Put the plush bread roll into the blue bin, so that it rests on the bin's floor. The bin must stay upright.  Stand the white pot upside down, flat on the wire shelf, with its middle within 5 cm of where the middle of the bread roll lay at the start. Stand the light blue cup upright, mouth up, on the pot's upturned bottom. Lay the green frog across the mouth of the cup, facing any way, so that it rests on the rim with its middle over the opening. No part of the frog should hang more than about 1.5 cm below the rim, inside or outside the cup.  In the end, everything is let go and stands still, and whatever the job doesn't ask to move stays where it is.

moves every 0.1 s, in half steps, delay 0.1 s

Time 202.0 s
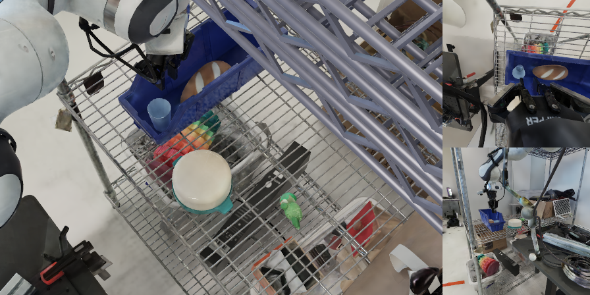C563 R473750411493599492566510574032e421646317

R497500496
R497500496
R497500496
R497500496
R496500497
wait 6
R498528502
R500556502
R499558504
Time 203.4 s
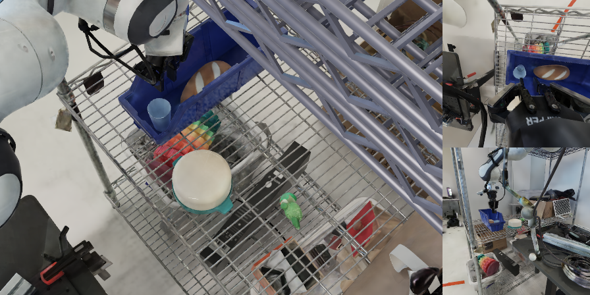C563 R473750410493599491566511574032e421646317

R501570508
R500572512
R502566514
R500560514
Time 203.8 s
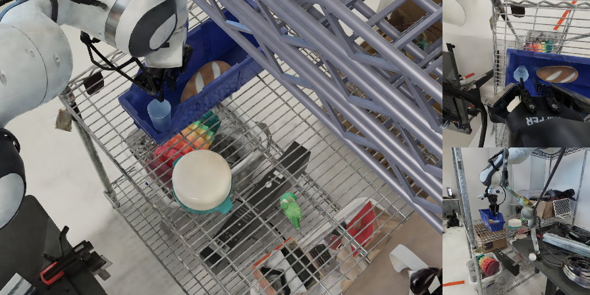C563 R472758409493599490566512574032e421648318

R500552512
R500546512
R500536512
R500532512
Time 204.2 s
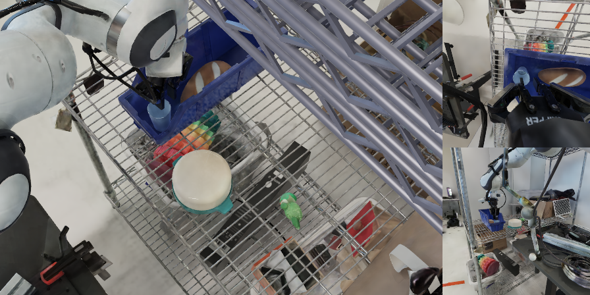C563 R472764408493599490566512574032e421651319

R500530512
R498532512
R498534512
R498534512
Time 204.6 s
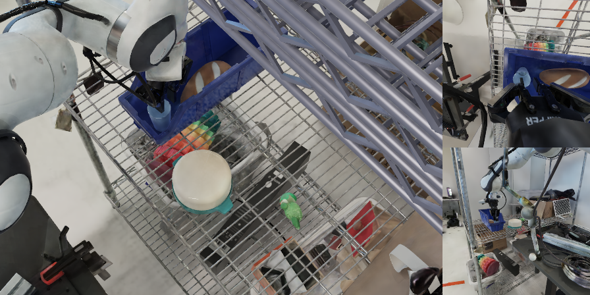C563 R472766408494599490566512574032e421652319

R500528512
R500522514
R502518514
R502516514
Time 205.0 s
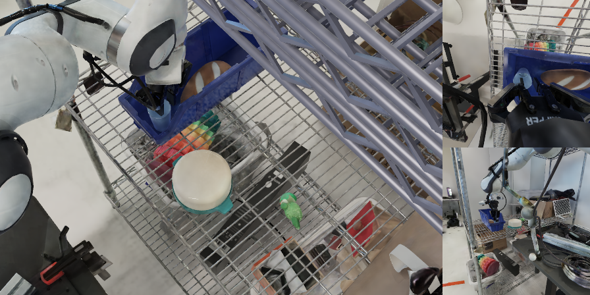C563 R471769407494599490566512574032e421652319

R502516514506498501468
R502514514504498501468
R501510510504500503471
R503506508502500502482
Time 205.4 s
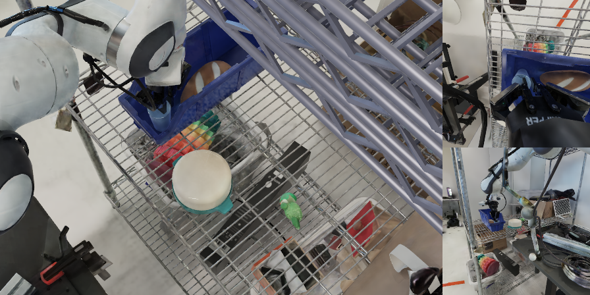C563 R471770408494599491566510574013e421653320

R503500506502500502493
R503498506
hold
hold
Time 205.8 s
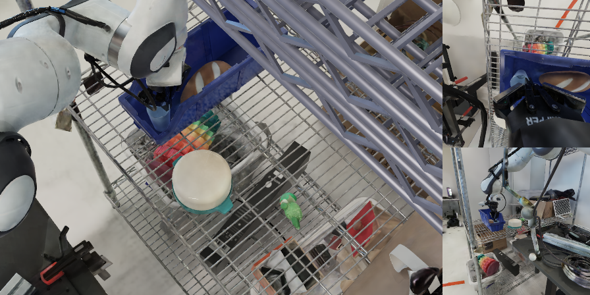C563 R472771409494600492567510574004e422654320

hold
R499498496
R497498496
R497498496
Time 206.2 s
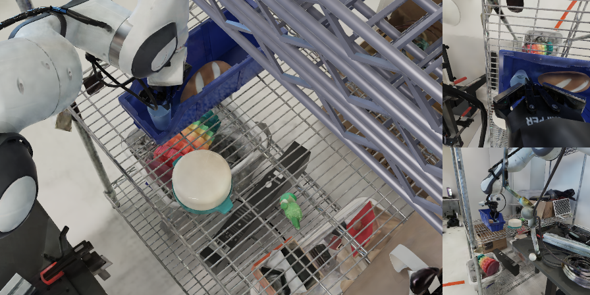C563 R472771410494600493566510574004e422655320

R499498496
hold
hold
hold
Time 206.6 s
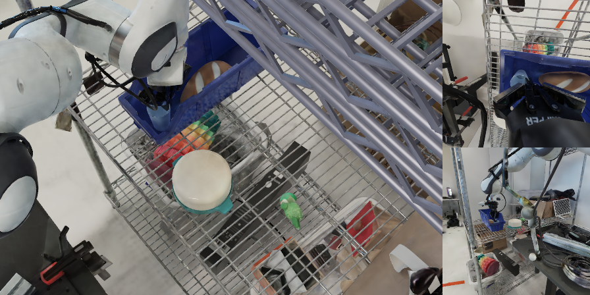C563 R472771410493599492566510574004e422654320

hold
R500468500
R500436500
R498404498
R499382494
R492362485
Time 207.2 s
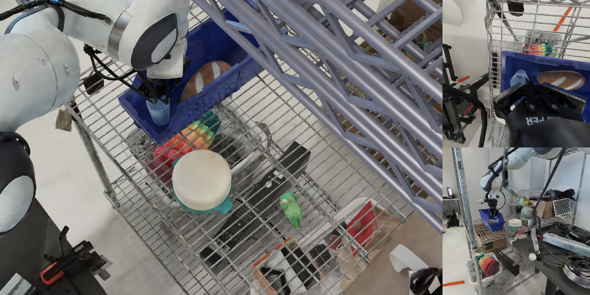C563 R472764411493599493566510574004e422652319

R487354476
R482350465
R477348457
R502388436
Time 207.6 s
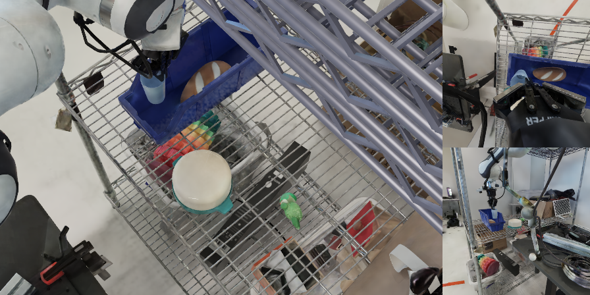C563 R471746412491599494566510575004e420643316

R527428419495500495496
R549466405495500495496
R562498397495500495496
R568512398495500495496
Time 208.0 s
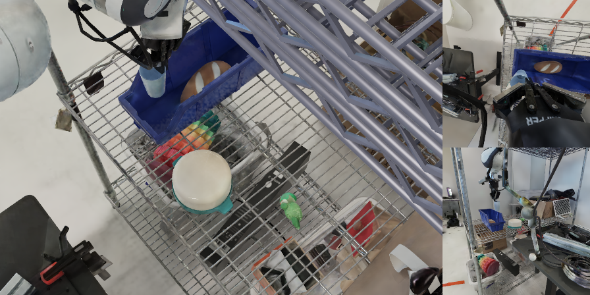C563 R473731406491599494566510575004e419633310

R567516402497500494496
R548510430499498492496
R541518433499498492496
R537526430499498492496
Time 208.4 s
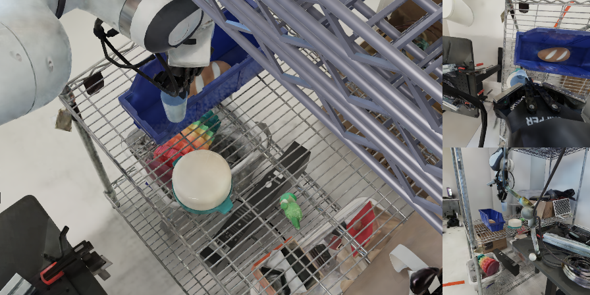C563 R484733393490599492566513574004e423630306

R543536421499498492496
R535528434501500492496
R537534430501500492496
R535536430501500492496
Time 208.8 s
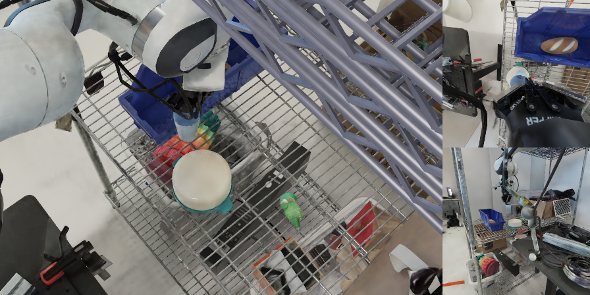C563 R489738386490599492566513574004e424629304

R536540426499498494496
R528532437499498494496
R520534452501498494496
R512536467501500492496
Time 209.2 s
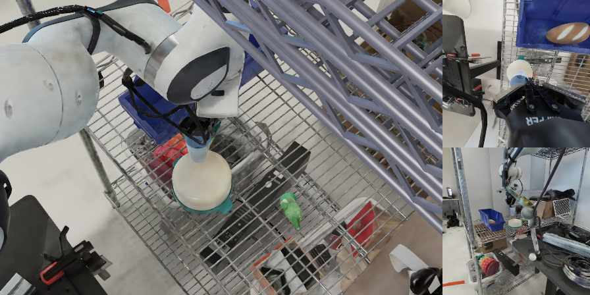C563 R494745377490599492566513574004e427629302

R507538477501500492496
R504538482501500494496
R506534487501498494496
R506532489
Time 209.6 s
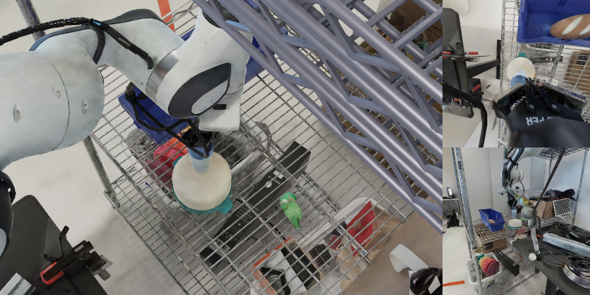C563 R495750375491599492566512574004e427629302

R507528493
R507526493
R507524495
R505524495
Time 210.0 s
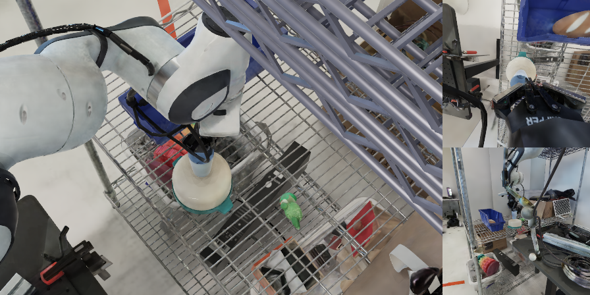C563 R495753374491599492566512575004e428631303

R505520495
R505516495
R504510497
R504506497
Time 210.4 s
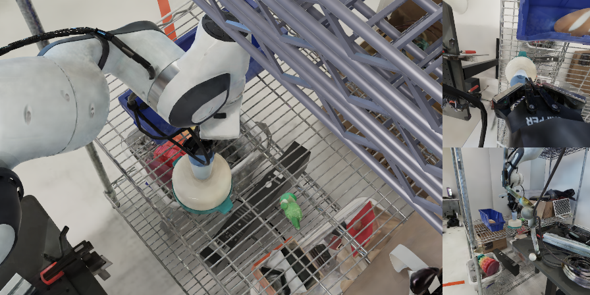C563 R495756374491599491565512575004e428632303

R504504497
R503504494
R501502494
R499498494
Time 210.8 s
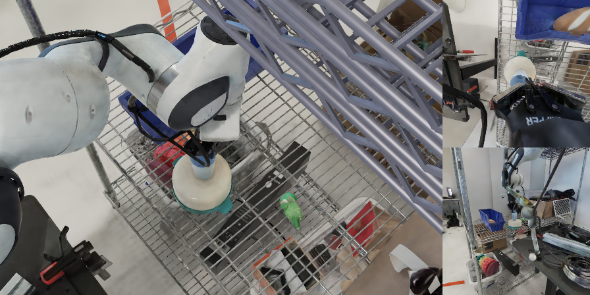C563 R496756374493599493566510575004e428632303

R499498494
R499498494
R499498496
R499498496
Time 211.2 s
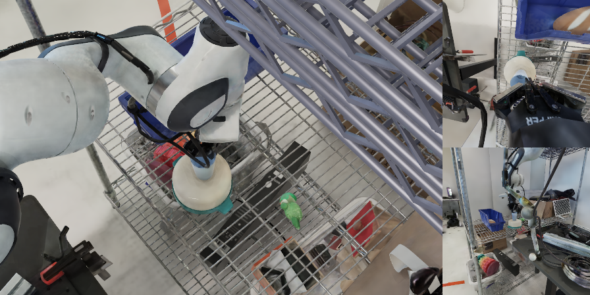C563 R496757374493600493566510575004e428631303

R499498496
hold
hold
hold
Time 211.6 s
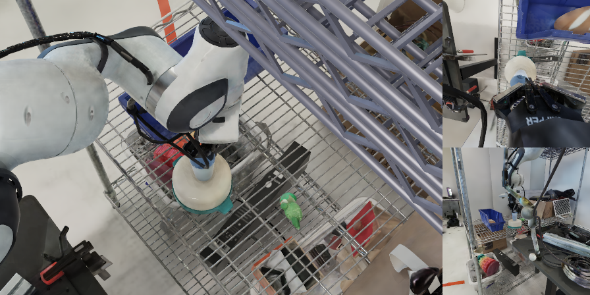C563 R495757374493599493566510575004e428631303

hold
hold
hold
R500498502500502500524
R500498502500502500524
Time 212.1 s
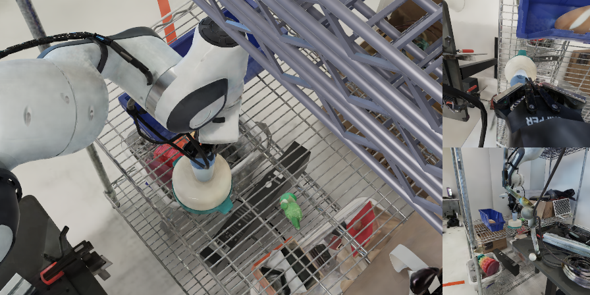C563 R496757373493599493566510575005e428631303

R500498502500502500521
R500498502500502500511
hold
hold
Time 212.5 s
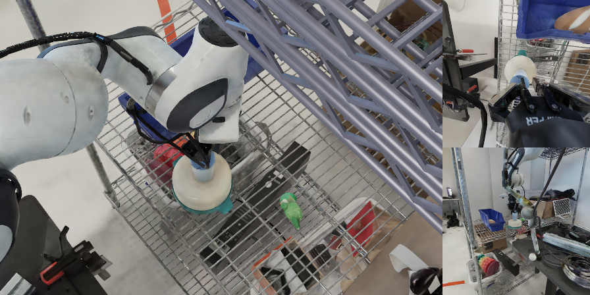C563 R496756373493600493566510575028e428631303

hold
hold
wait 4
R502476502
R503452504
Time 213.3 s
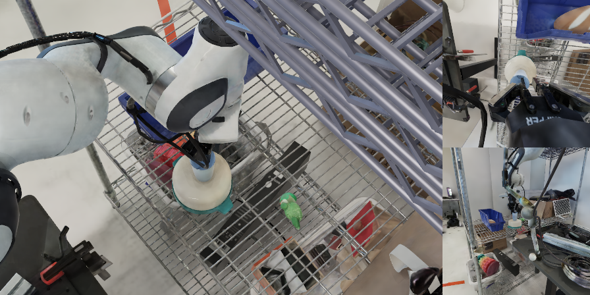C563 R496756374493600493566510574028e428630303

R525424495500506500500
R544402484500510498500
R569424469501518496511
R580454456503522496511
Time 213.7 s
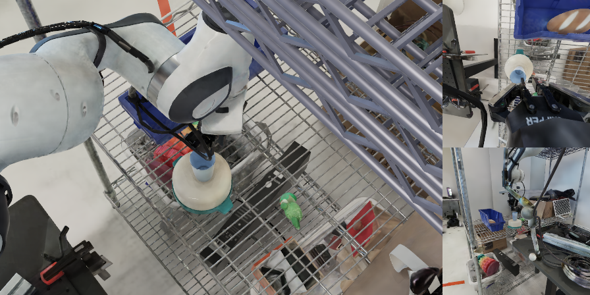C563 R498748374494600494568509573028e427628301

R587484449503526496508
R568504458502520498500
R569508465502522498513
R572510471504522497513
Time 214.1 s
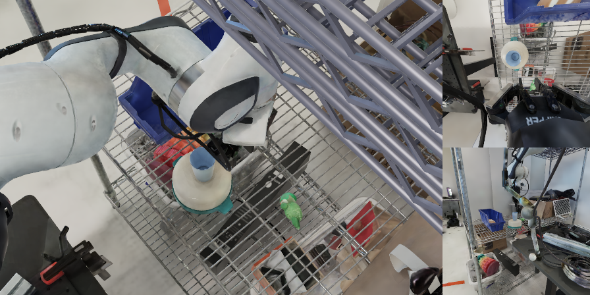C563 R509741366496600495576506565039e429626297

R585510471507526495511
R575512480507520495500
R579528480507524495500
R581542482507526495500
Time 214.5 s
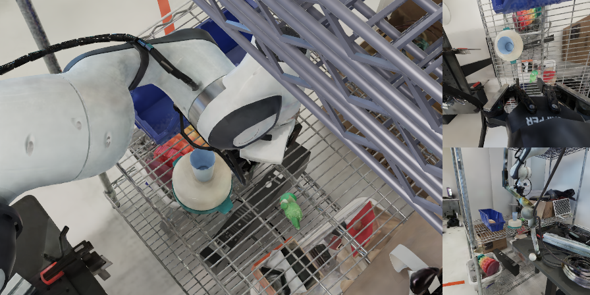C563 R518741359498600496583504556053e432626296

R585552483507528495500
R572548489506522497500
R559556496504520497500
R546558506504518499500
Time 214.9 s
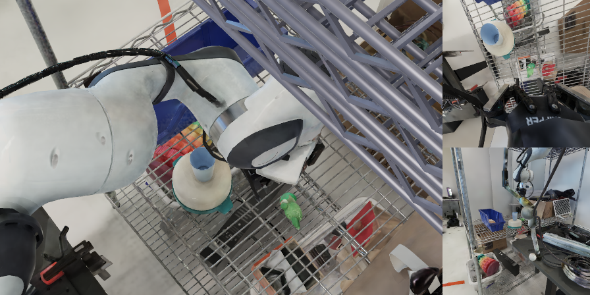C563 R528745354499600498590502544053e436630296

R537558511504516499500
R533554512504512499500
R531548512502510498500
R529542510503508496500
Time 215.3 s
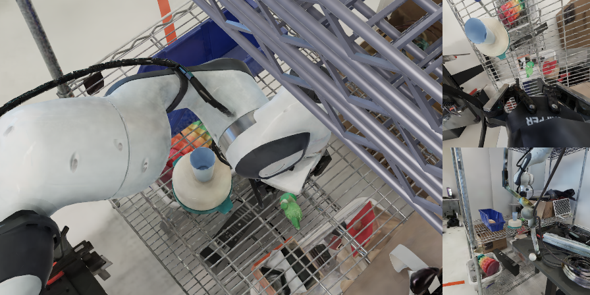C563 R531751353499600498593502538053e439634297

R529536510504508497500
R527534510504508499500
R525532507504508499500
R527532508504506499500
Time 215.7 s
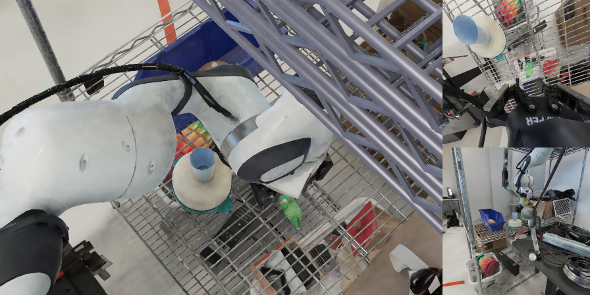C563 R532755353499600498594501534053e440637298

R525528509504504499500
R523524509
R521518511
R519516511
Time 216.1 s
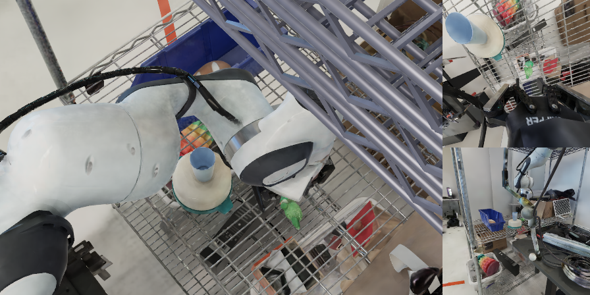C563 R533757353499600498595501532053e441639298

R519514511
R517514510
R515514508
R511512506
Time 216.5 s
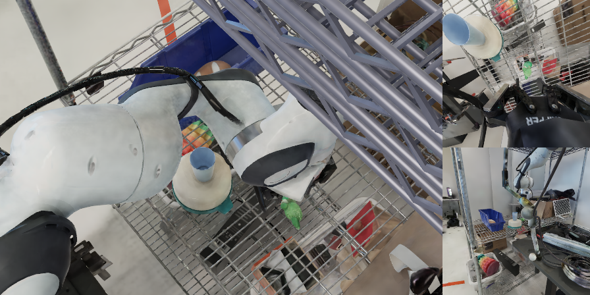C563 R534758353500600499595501531053e442640298

R508506503
hold
hold
R498496502
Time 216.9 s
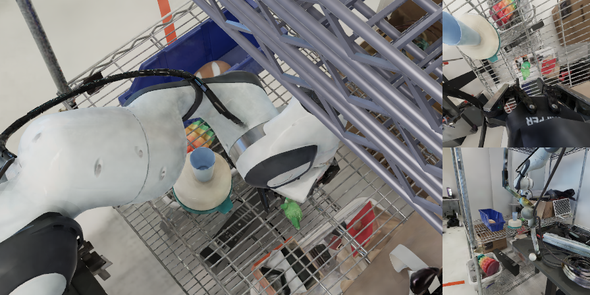C563 R536760354500600500595500531053e443642299

R496496499
R494498499
R494498497
R494498497
R494498497
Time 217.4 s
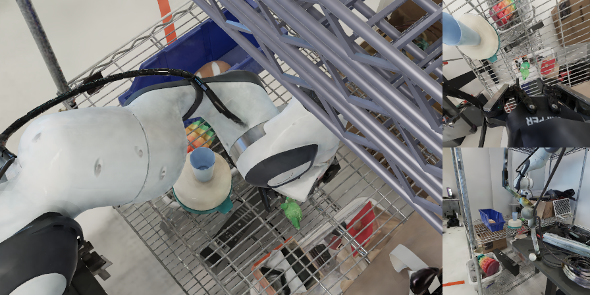C563 R536759354500600500595500531053e443642299

R494498497
R494498497
R494498497
R494498497
R494498497
R494498497
R496498497
R496496499
R496496499
R498496500
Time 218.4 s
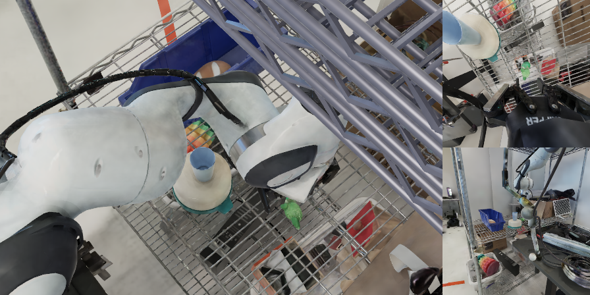C563 R536760354500600500595500532053e443642299

hold
hold
hold
hold
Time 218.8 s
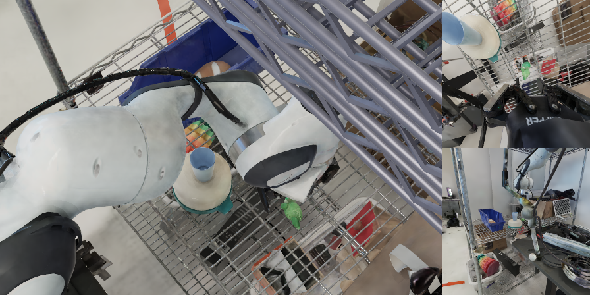C563 R535759354500600500595500532053e442641299

hold
R506530503500506500500
R509560507500510500500
R511562508498510500500
R519578511498512498500
R526580516499512494500
R530570518501512494500
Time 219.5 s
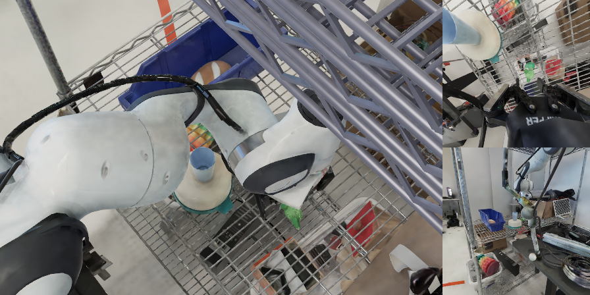C563 R533765353497600499595503530053e443644299

R528566518501510494500
R528560516501510494500
R526552516501508494500
R524542515501508494500
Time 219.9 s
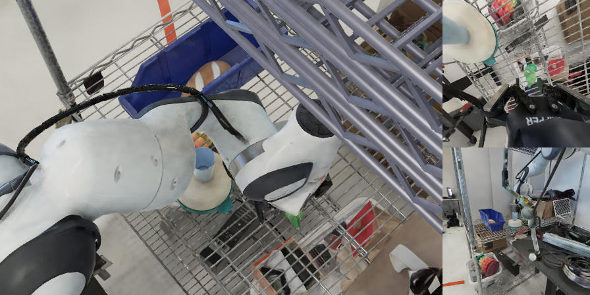C563 R534774353497600499596503528053e445650301

R524538515501506494500
R522534515501506494500
R522534515501506494500
R520536515501506492500
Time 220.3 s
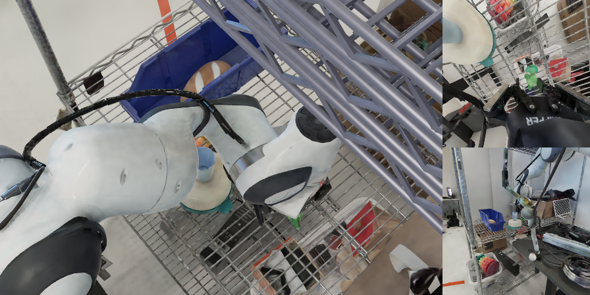C563 R534777353497600499596503527053e446652301

R521536513501506492500
R519534513501506494500
R519528513501506494500
R521522513501506494500
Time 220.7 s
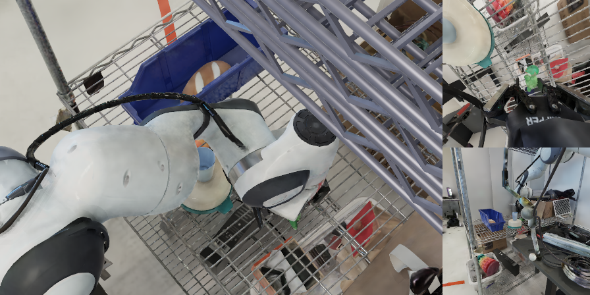C563 R534780353497600499596503527053e447654301

R523518513501506494500
R523516513501506494500
R521516513501506494460
R521516513501506494460
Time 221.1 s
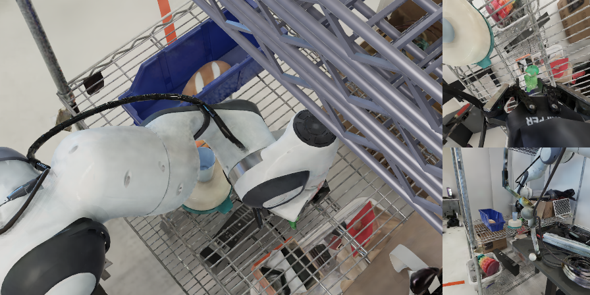C563 R534781353498600499596502527051e447654302

R517516512501506496460
R513512508501504496462
R509508505500502498472
R504506501500500498476
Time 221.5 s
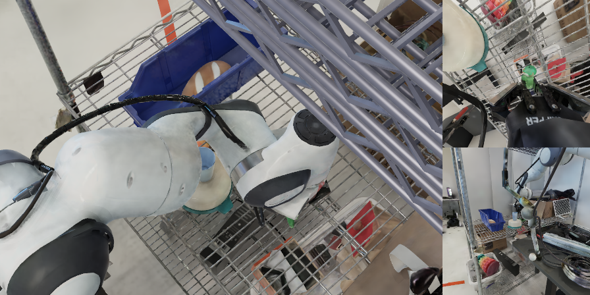C563 R536782355500600500597500525024e447657302

R501506496500500500476
R499506496500500500476
R499506496
R499506496
R499506496
R497506496
R497506496
R497506496
R497506496
R497506496
R497506496
R497506496
R497506496
R497506496
R497460496
R497416494
R497372494
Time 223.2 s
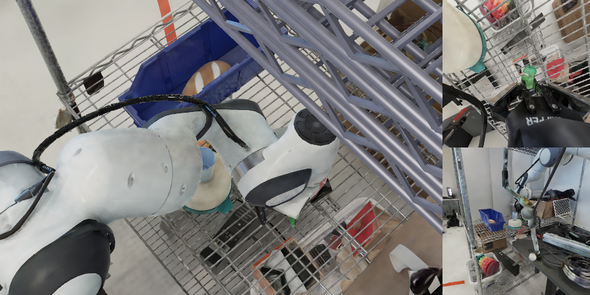C563 R537782356500600500597499524024e447656302

R493336491
R482362484
R473358478493498505490
R467358474491498505490
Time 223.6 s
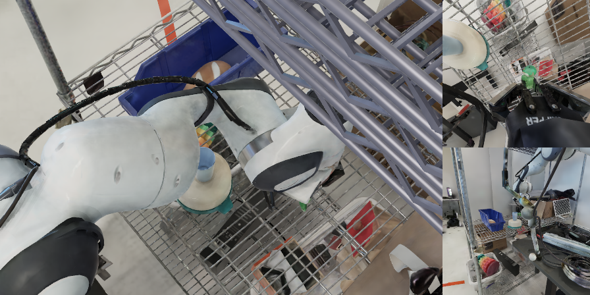C563 R541765358502600504597497524024e446649300

R465348471491498505490
R465334473492498503490
R438362482492500503490
R410398490491500505490
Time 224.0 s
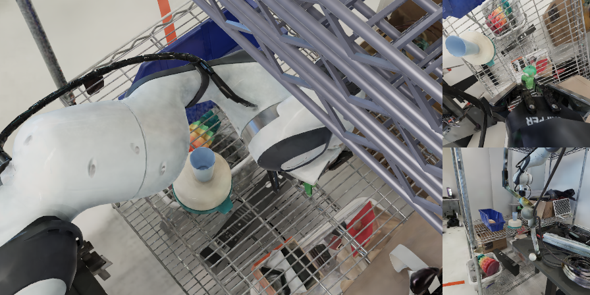C563 R541746358502600503597497524024e442640298

R394434494491500505490
R379462496491498505490
R378476494492498503490
R378480494494500501490
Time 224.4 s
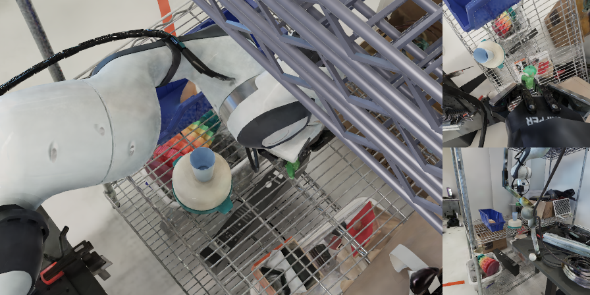C563 R530738363500600503597499524024e436632297

R380480494
R380478494
R380476494
R382474495
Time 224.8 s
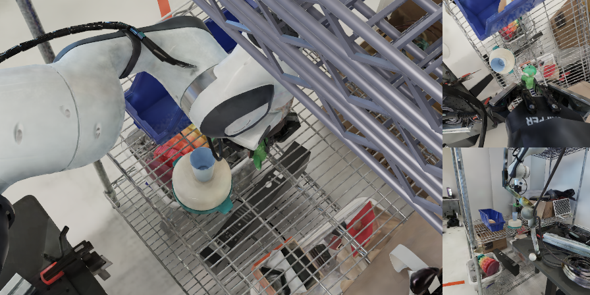C563 R516738367500600502597500524024e429626297

R381476497
R386476495
R411478486
R428496482
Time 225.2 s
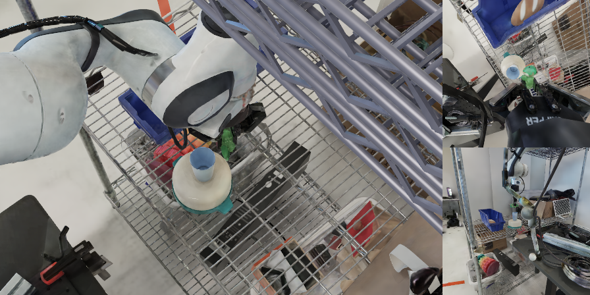C563 R502738372500600501597500524024e422621297

R442508478
R451518477
R458514478
R468512480
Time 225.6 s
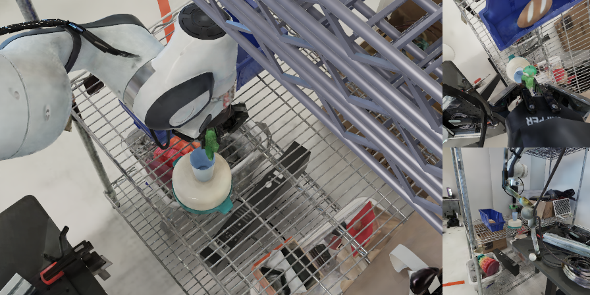C563 R495741372500600501597500524024e420619297

R476510481
R480510481
R482510482
R484512484
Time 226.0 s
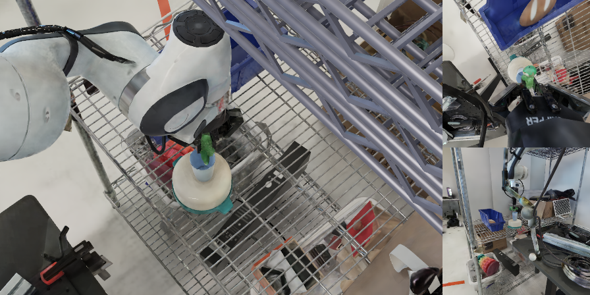C563 R494744371500600501597500524024e420620297

R484512486
R485512488
R485508488
R485502488
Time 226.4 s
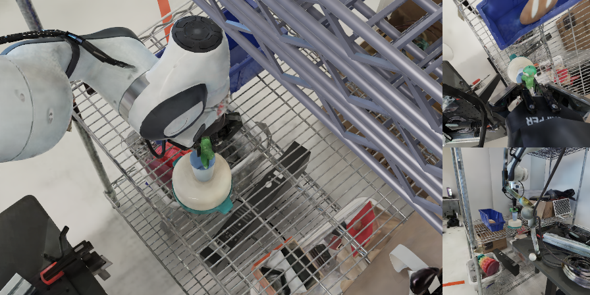C563 R494746371500600501597499524024e420620298

R485496488
R485492488
R485490488
R485490488
R485490488
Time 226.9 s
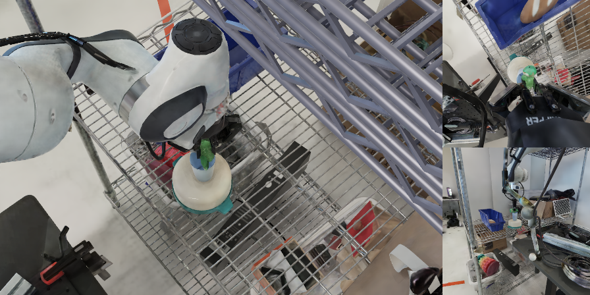C563 R493748371500600500597500524024e420621298

R489488491
R493490493
R497494496
hold
